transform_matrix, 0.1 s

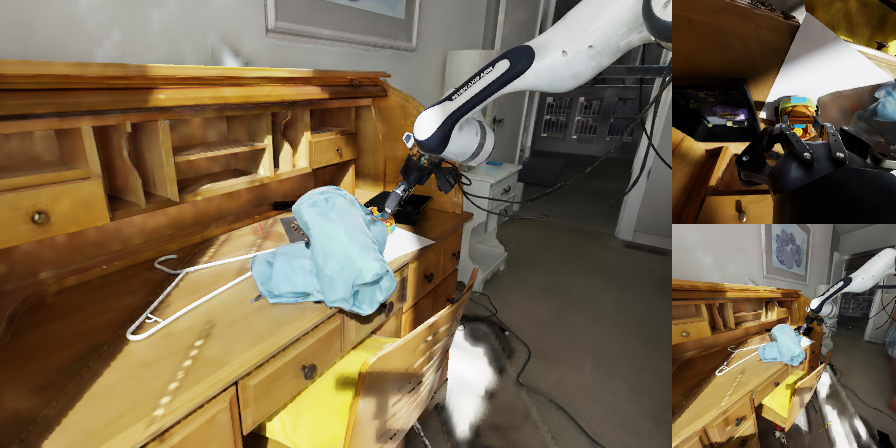R 803 -236 65, 48 6 -88, -13 99 0, 44. Camera 370 641 390, 53 -77 -34, -83 -56 -1
matrix: -0.869 -0.134 0.477 0.803 -0.118 0.991 0.065 -0.236 -0.481 0.000 -0.876 0.065; gripper: 0.044

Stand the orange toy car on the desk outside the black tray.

matrix: -0.869 -0.134 0.477 0.803 -0.118 0.991 0.065 -0.237 -0.481 0.000 -0.876 0.065; gripper: 0.010
